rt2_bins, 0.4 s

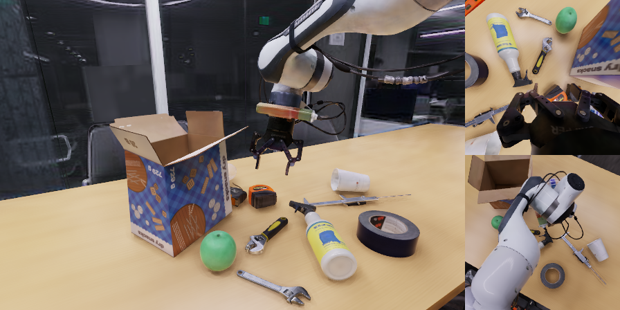R 629 80 140, -14 28 -95, 65 75 12, 82. Camera 65 438 400, 88 -37 -30, -39 -92 -2

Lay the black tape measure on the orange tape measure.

0 158 144 114 129 139 105 21
